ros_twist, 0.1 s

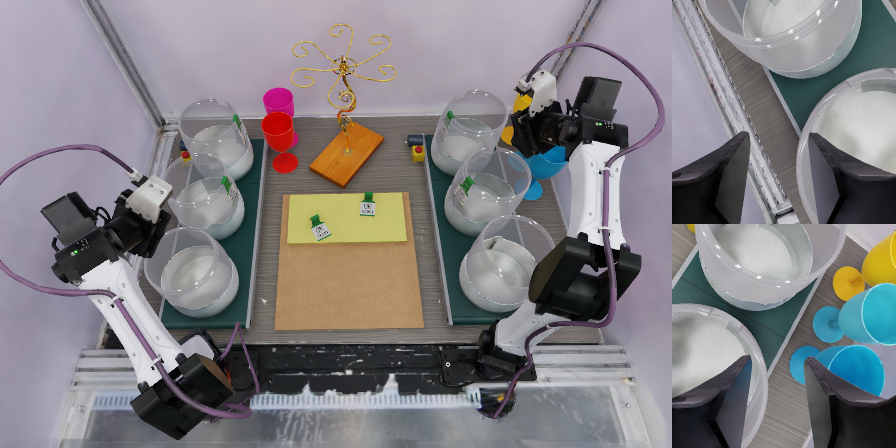R 433 -385 268, 76 26 -59, 48 -84 25, 40. L 234 393 248, 78 -16 -61, -44 -83 -35, 41. Camera -169 8 955, 49 2 -87, -1 -100 -2

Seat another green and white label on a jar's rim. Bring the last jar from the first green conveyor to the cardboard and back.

right_twist: {linear: {x: 0.023, y: 0.211, z: 0.008}, angular: {x: 0.04, y: 0.12, z: 0.42}}
right_gripper: {position: 0.040}
left_twist: {linear: {x: 0.000, y: 0.000, z: 0.000}, angular: {x: 0.00, y: 0.00, z: 0.00}}
left_gripper: {position: 0.040}
